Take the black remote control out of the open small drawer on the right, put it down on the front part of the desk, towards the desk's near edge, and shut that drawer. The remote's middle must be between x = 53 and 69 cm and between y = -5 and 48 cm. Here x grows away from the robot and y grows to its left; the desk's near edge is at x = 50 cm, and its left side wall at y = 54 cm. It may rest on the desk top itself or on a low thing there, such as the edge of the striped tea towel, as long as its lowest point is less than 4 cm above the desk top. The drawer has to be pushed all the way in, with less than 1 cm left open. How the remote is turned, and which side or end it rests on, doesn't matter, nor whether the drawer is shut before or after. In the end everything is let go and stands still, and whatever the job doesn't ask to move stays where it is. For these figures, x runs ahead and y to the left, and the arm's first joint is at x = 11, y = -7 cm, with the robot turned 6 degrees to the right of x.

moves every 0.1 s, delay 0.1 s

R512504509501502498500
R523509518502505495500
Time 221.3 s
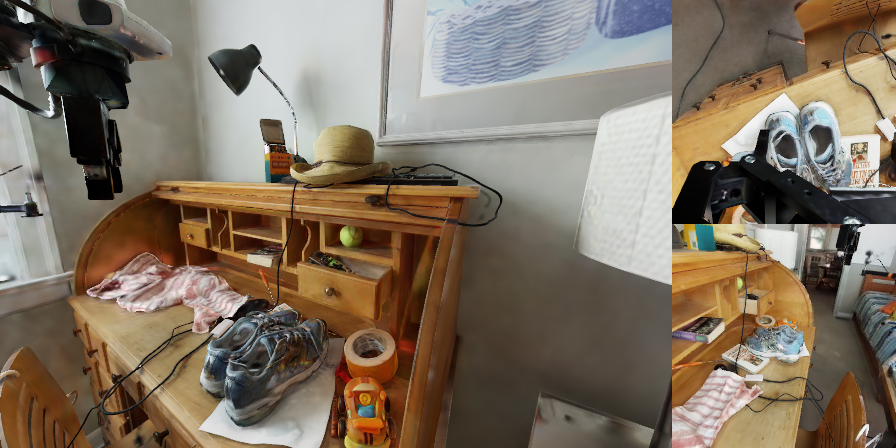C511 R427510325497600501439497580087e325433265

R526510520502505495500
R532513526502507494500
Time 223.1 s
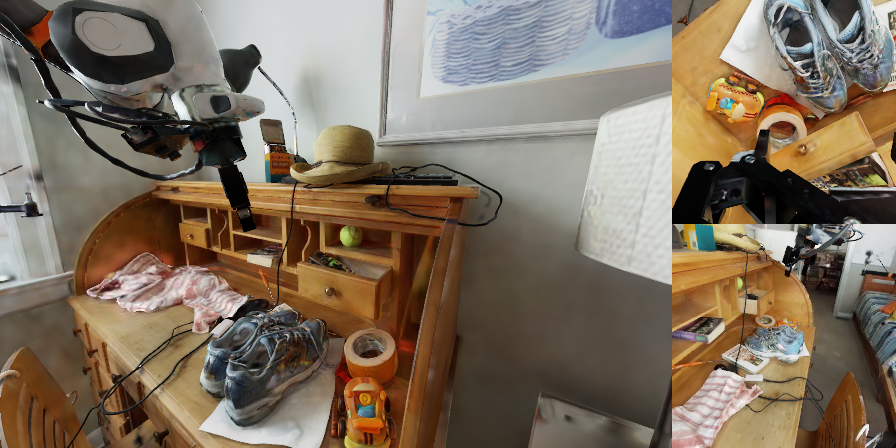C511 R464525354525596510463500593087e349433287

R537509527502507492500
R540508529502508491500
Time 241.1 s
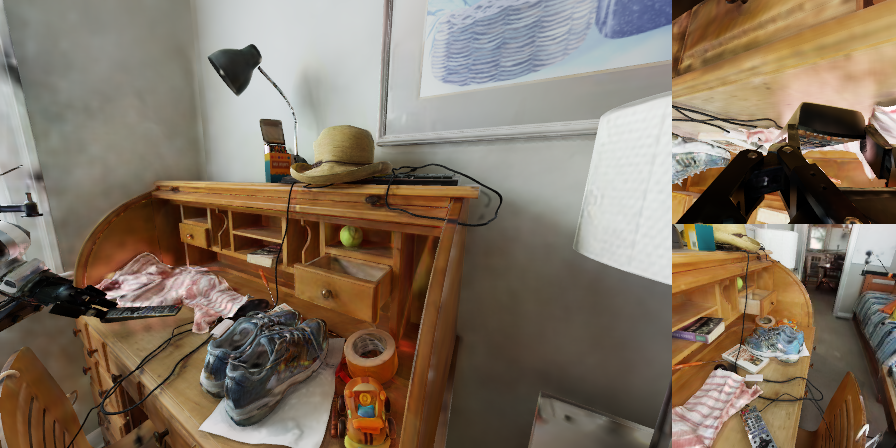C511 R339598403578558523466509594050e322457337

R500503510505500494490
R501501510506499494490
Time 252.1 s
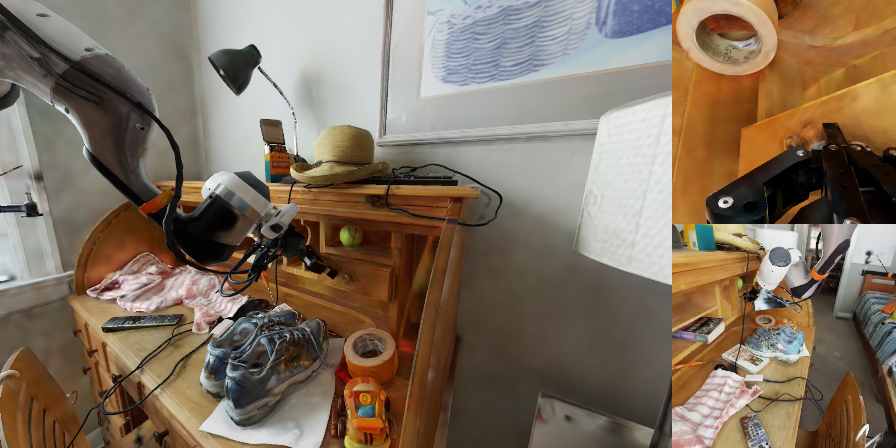C511 R501562389575565513483500598000e379461324

R511506512
R510506510
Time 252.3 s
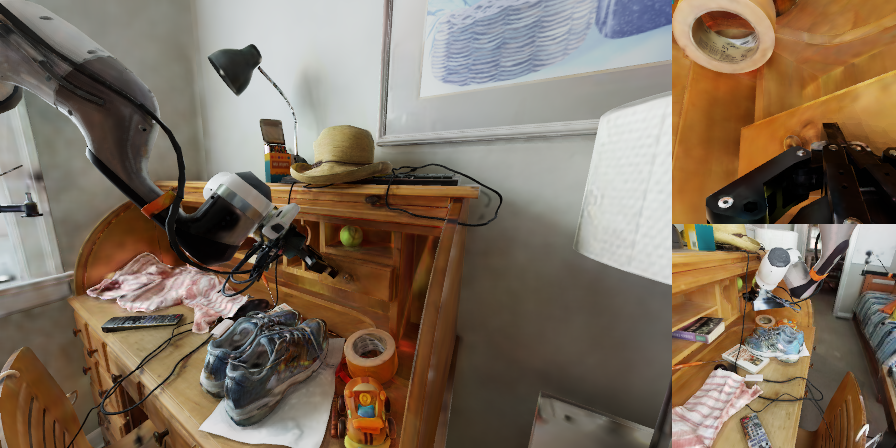C511 R501562390575565513482500598000e379462325

R509506510
R509506509
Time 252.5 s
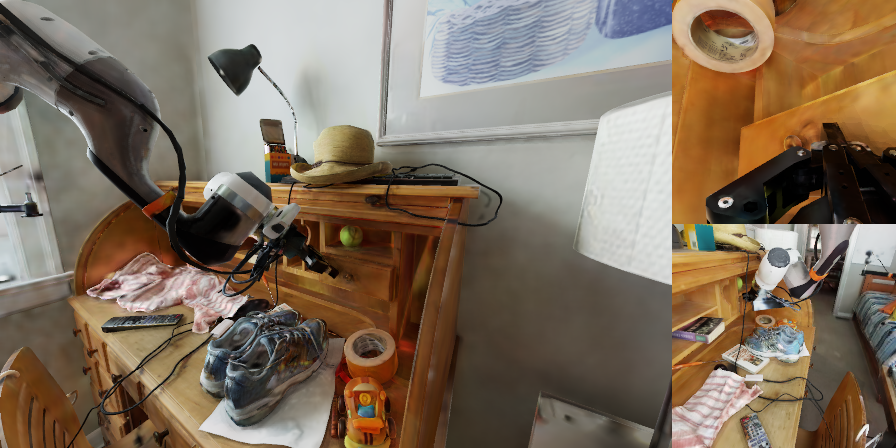C511 R502562390575565514482500598000e380462325

R508506508
R506505506
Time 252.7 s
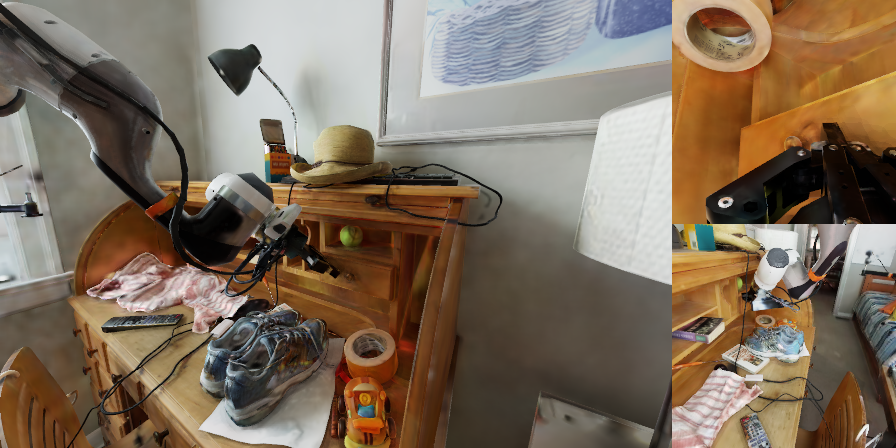C511 R503562391575565514482500598000e380463325

R504504503
R502500503
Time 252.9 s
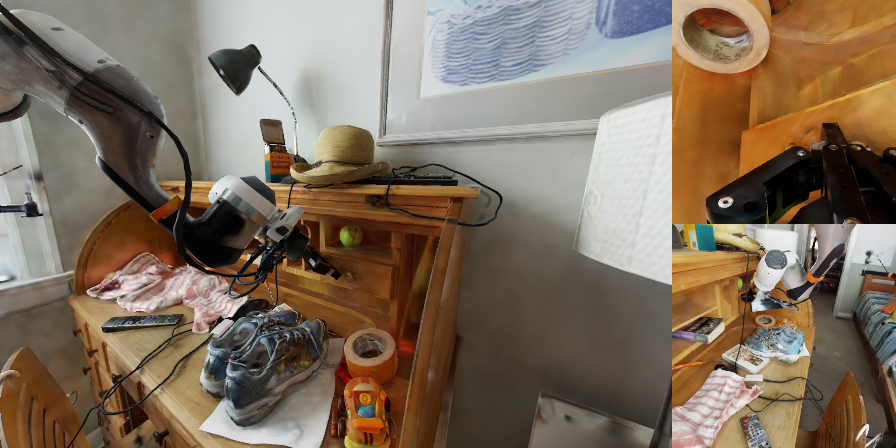C511 R503564392575565513482500598000e381464326

R501498504
R500497504
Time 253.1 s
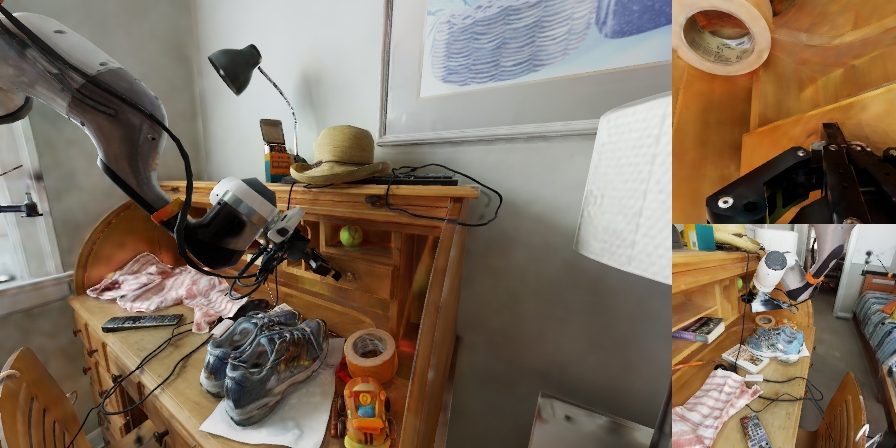C511 R504564391575565513482501598000e381465326

R500496504
R500496504
R500496504
R500496504
R500496504
R500496504
R495494495
R489493485
R482487475500501500516
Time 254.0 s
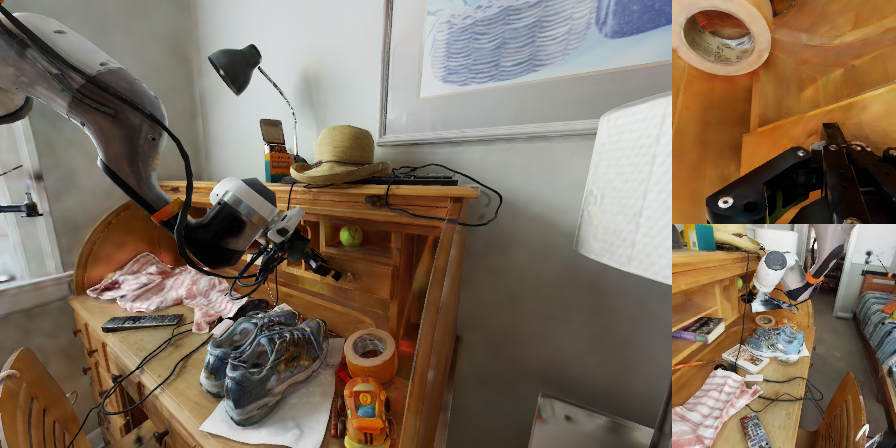C511 R504564391575565513482501598000e381465326

R474482464500502501516
R465474455501503504540
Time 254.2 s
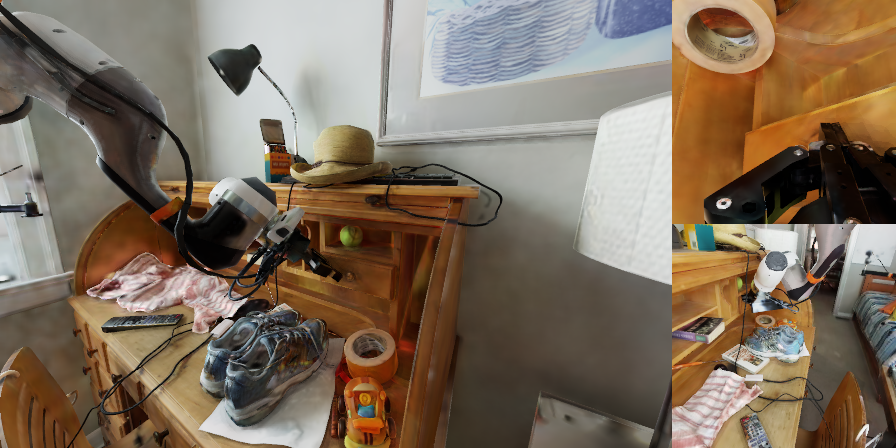C511 R504564390576564513482502598008e381464326

R457468449501505506539
R452465446501505507540
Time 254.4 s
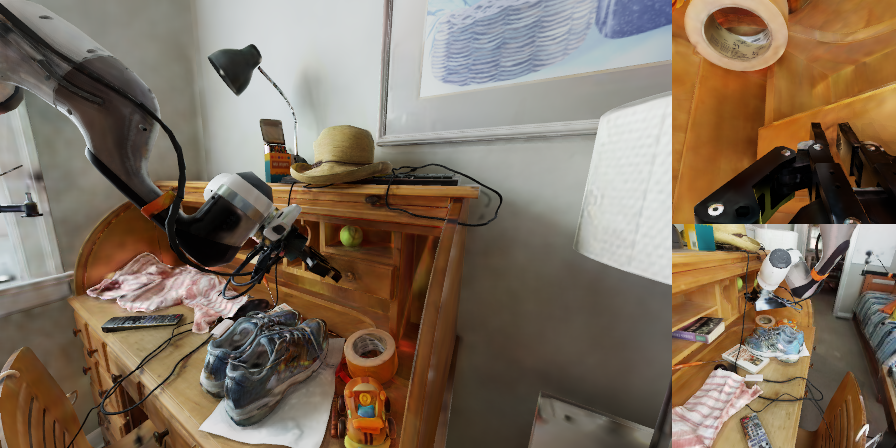C511 R502561386575565512484501599019e379461323

R448464444500506507540
R455475454499505506540
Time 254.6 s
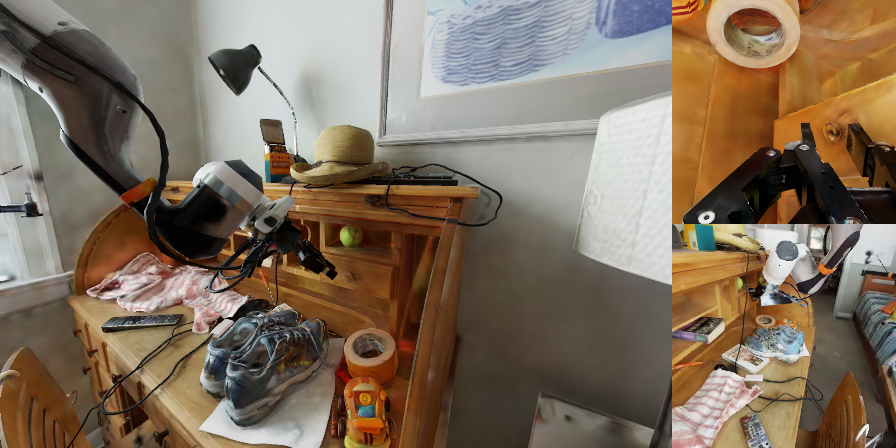C511 R499556381574566511485500599036e376455319

R463486465499504505540
R470496475499502505537
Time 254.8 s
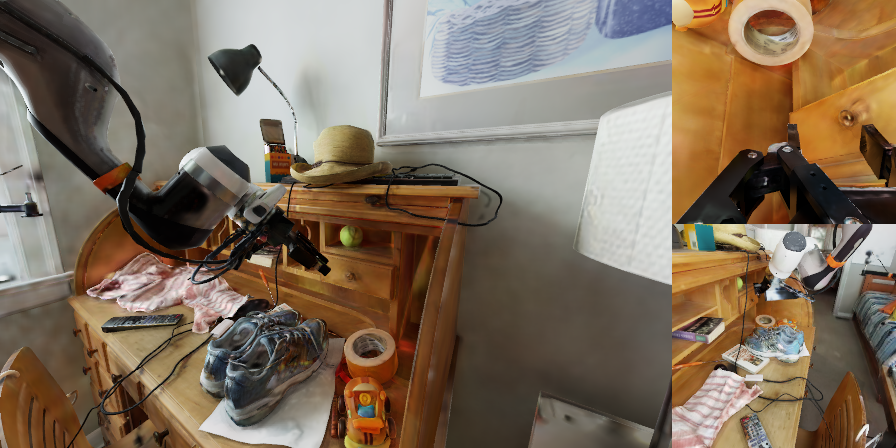C511 R496551376574567510487500599055e373450315

R476502482499502504528
R479503486499502503519
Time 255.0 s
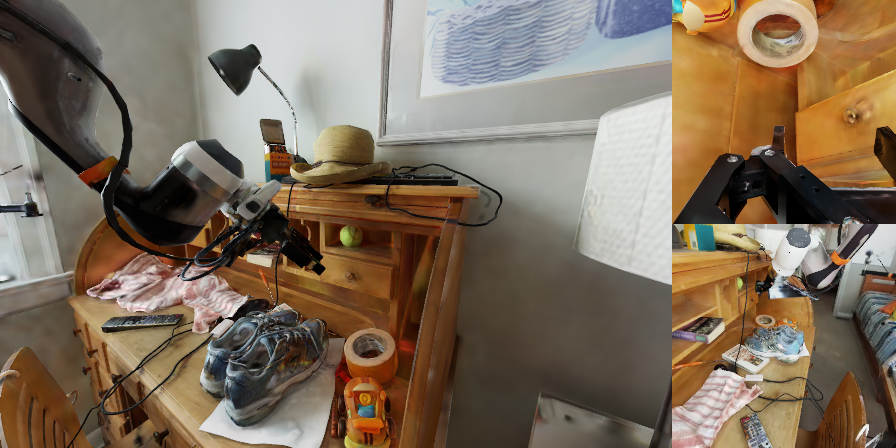C511 R494550374573568509488500599073e371448313

R481502487499502502510
R483500489
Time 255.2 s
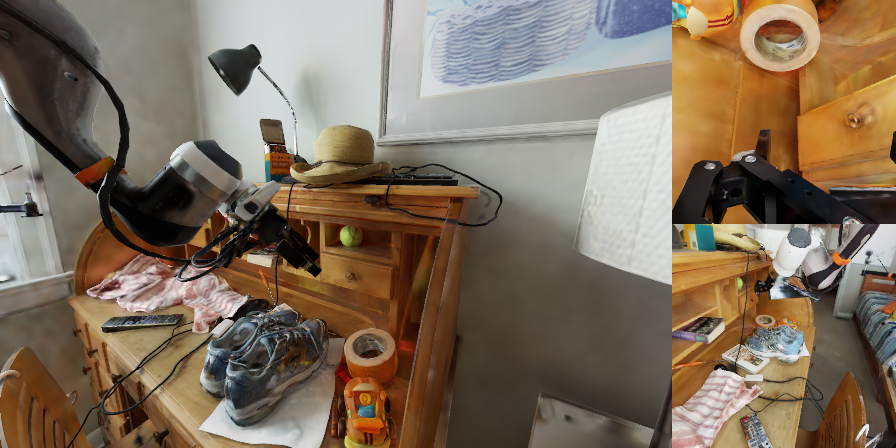C511 R493551373572568509488500599087e371448313

R486501490
R491502491
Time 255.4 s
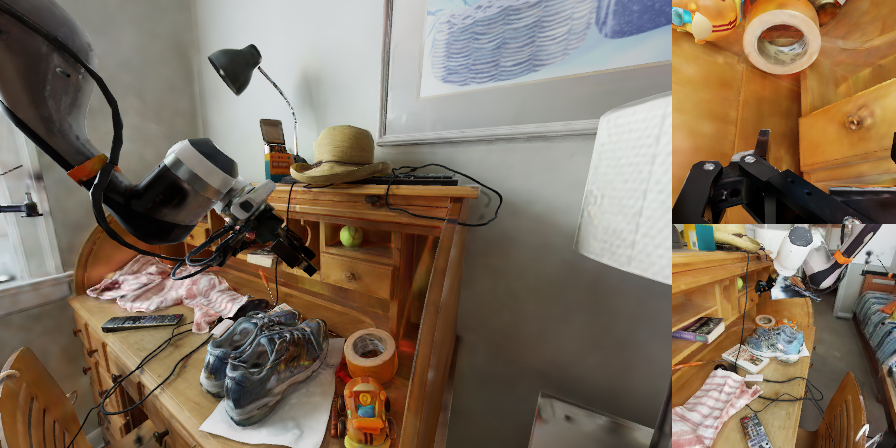C511 R491550373572569508488500599088e369446312

R496503494
R500503497
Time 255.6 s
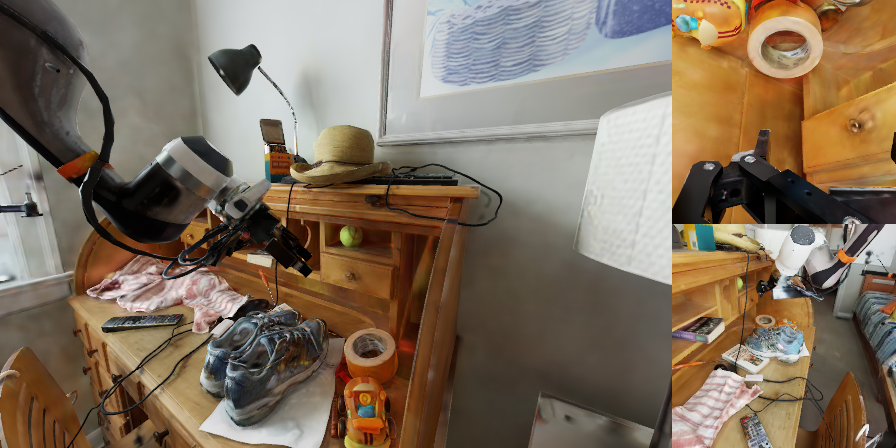C511 R489550371571570508489500599088e368445311

R503502500
R503501502
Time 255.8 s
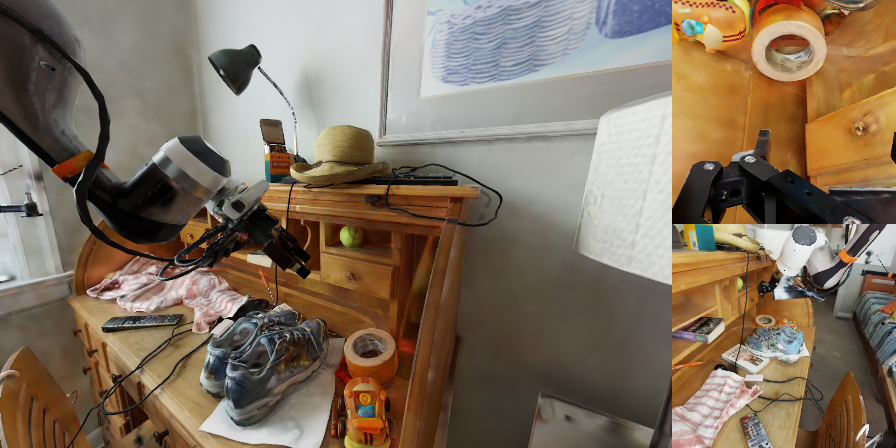C511 R488551370571570507489501599088e368445310

R503500503
R503500503
R504500503
R504500502
R504500502
R504500502
R504501502
R503501502
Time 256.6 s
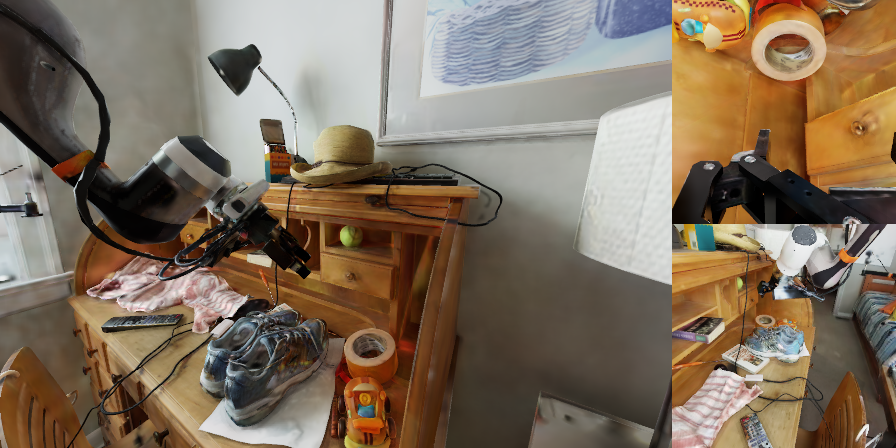C511 R488550370571570507489501599088e368445310

R502502501
R502502501
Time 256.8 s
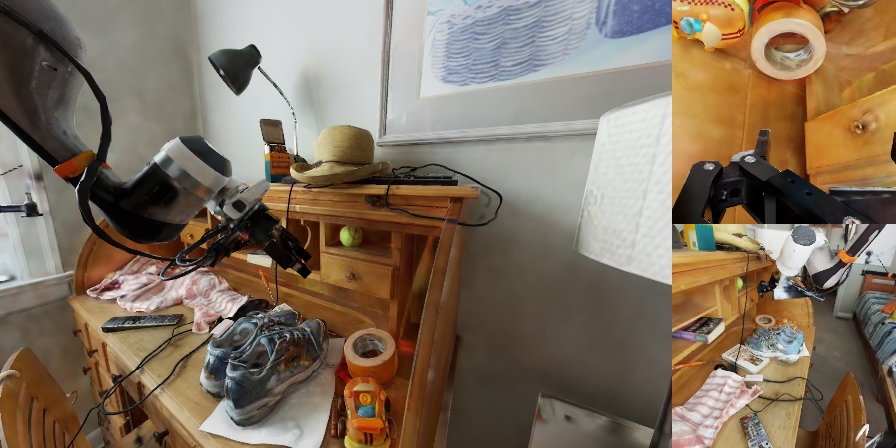C511 R489551371572569507489501599088e368445311

hold
hold
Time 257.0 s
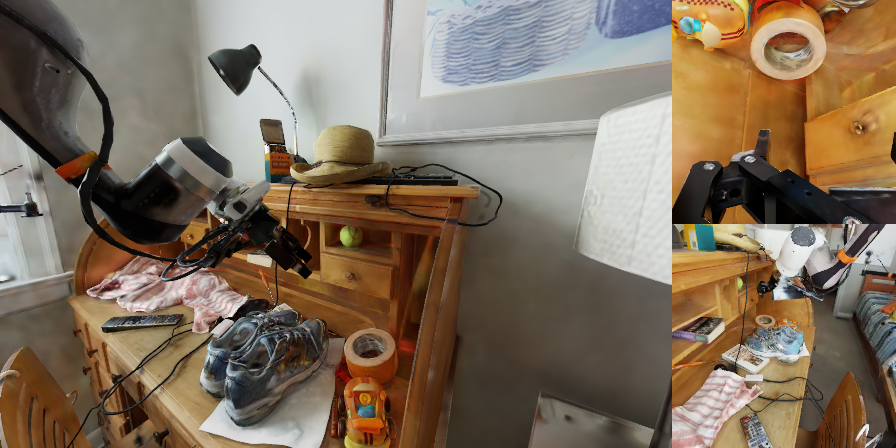C511 R489551371572569507490501599088e368445311

hold
hold
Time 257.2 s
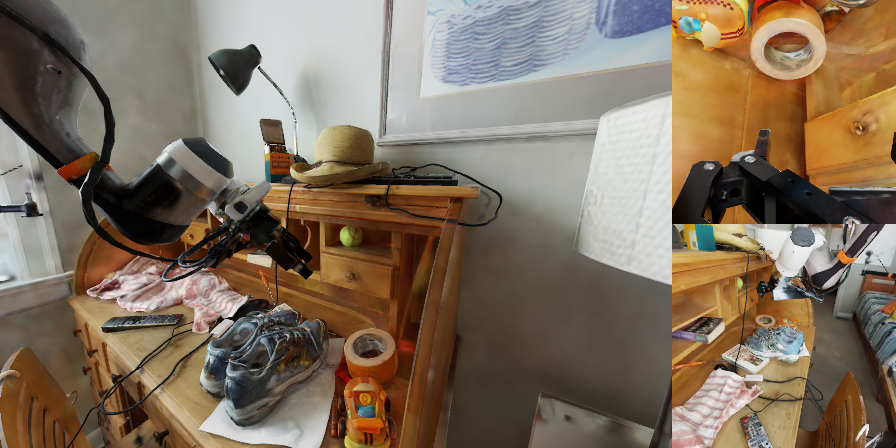C511 R489551371572569507490501599088e368446311

hold
hold
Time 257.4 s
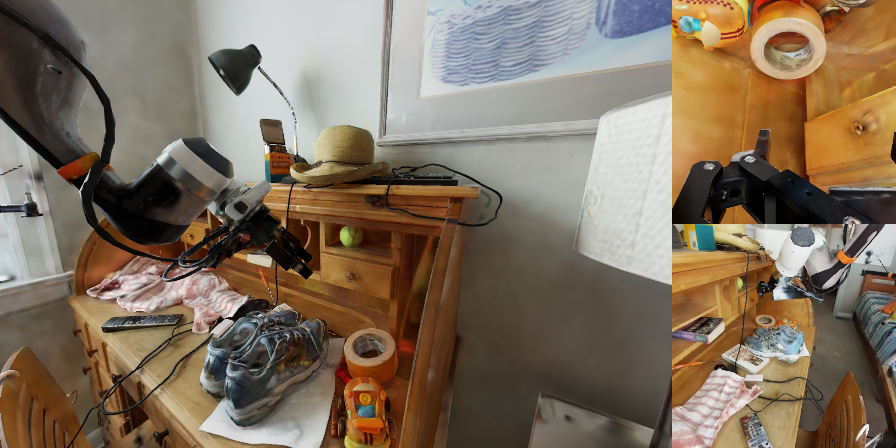C511 R489551371572569507490501599088e369446311

hold
hold
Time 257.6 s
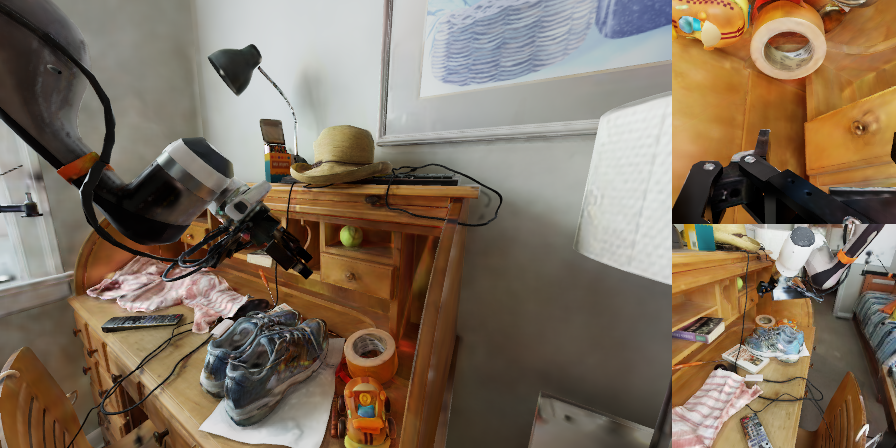C511 R489551371572569507490501599088e369446311

hold
hold
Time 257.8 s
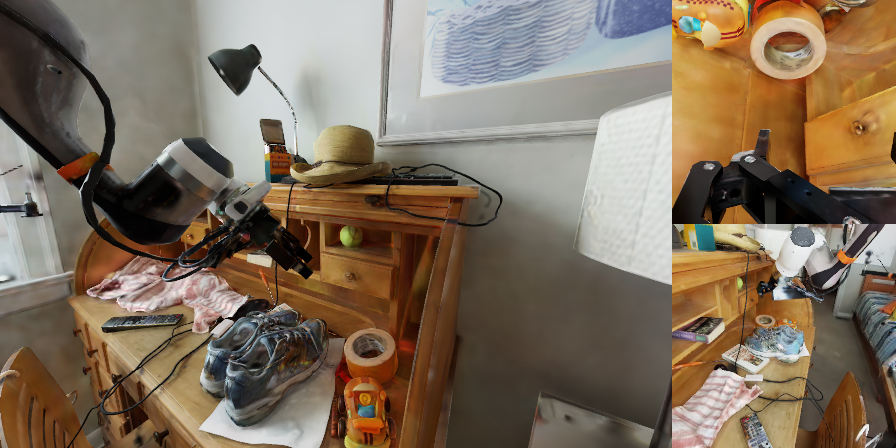C511 R489551371572569507490501599088e369446311

hold
hold
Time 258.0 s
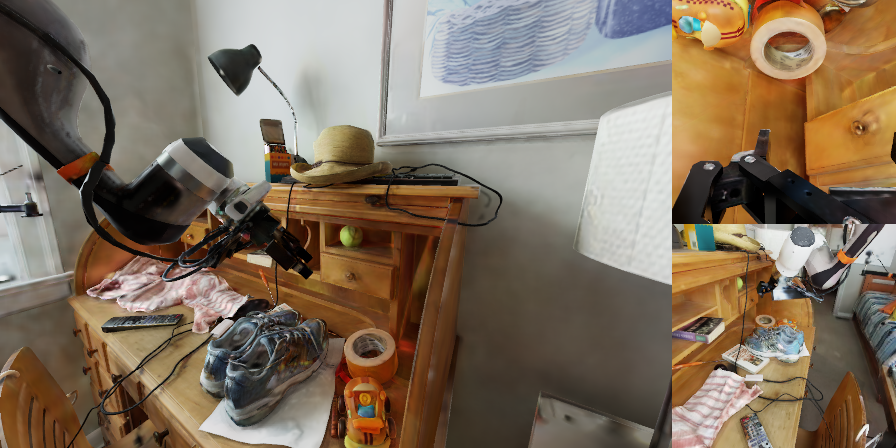C511 R489551371572569507490501599088e369446311

hold
hold
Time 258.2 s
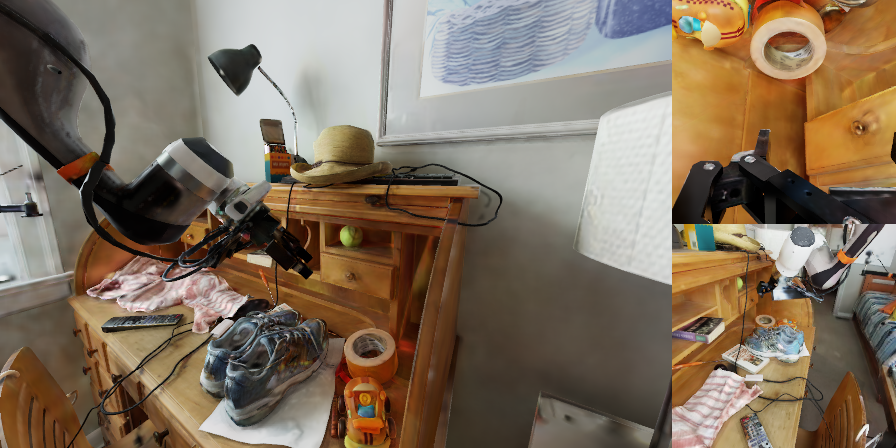C511 R489551371572569507490501599088e369446311

done
